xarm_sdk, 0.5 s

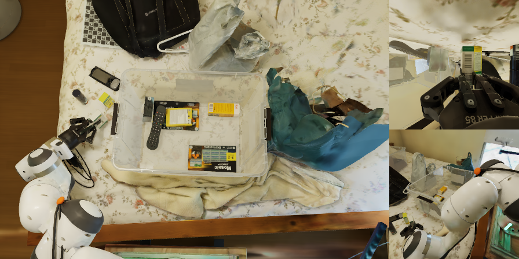R 604 341 92, 69 -64 -33, 67 74 -3, 17. Camera 251 -68 1423, 24 1 -97, 3 -100 0
arm.set_servo_cartesian([604.0, 341.3, 91.7, -174.0, 70.6, 143.7])
arm.set_gripper_position(162)

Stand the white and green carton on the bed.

arm.set_servo_cartesian([607.8, 349.7, 73.3, -179.2, 71.6, 140.8])
arm.set_gripper_position(1)
